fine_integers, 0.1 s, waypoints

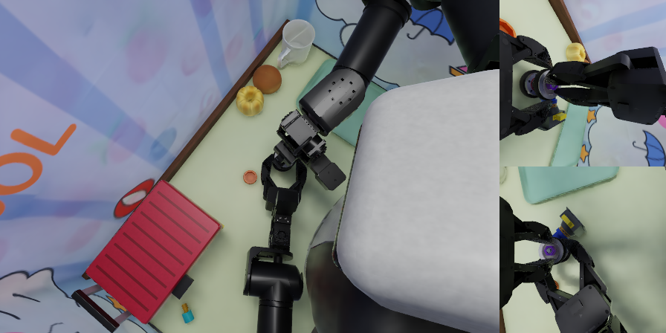R 226 -131 82, 3 -4 -100, 25 97 -3, 30. L 230 -134 64, 43 -84 -33, -89 -46 0, 67. Camera 200 85 871, 12 -17 -98, -82 -58 0
22555,-13101,8189,3926,30843,-520,2963,23015,-13442,6394,18493,-11315,13097,6715

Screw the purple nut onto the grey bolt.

22982,-13489,8230,-6485,30451,-681,3019,22890,-13309,5931,18576,-11362,12950,5166
